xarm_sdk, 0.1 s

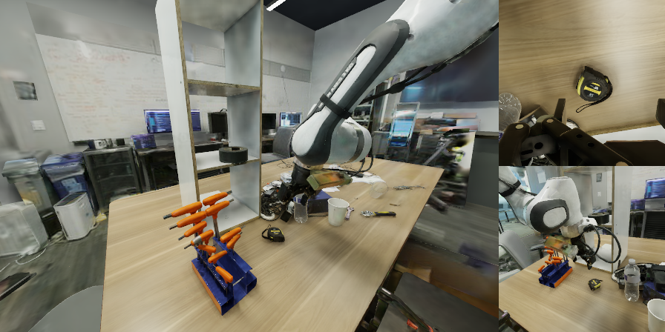R 497 -58 194, 23 3 -97, 15 99 6, 88. Camera 159 370 501, 78 -56 -28, -58 -81 -1
arm.set_servo_cartesian([497.5, -58.1, 193.8, 176.2, 12.7, 170.4])
arm.set_gripper_position(845)

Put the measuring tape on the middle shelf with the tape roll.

arm.set_servo_cartesian([536.3, -51.9, 126.3, 178.1, 18.9, 166.6])
